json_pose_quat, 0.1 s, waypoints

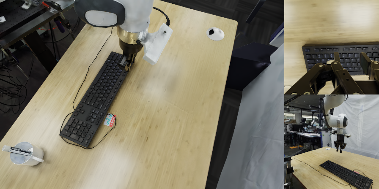R 613 130 149, -11 -3 -99, 28 -96 -1, 40. Camera 911 -143 705, -29 34 -90, 75 66 1
{"arm": {"position": [0.613, 0.130, 0.149], "rotation": [0.005, 0.988, 0.143, -0.059], "gripper": 0.040}}

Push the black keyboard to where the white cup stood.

{"arm": {"position": [0.615, 0.128, 0.148], "rotation": [0.005, 0.989, 0.137, -0.057]}}
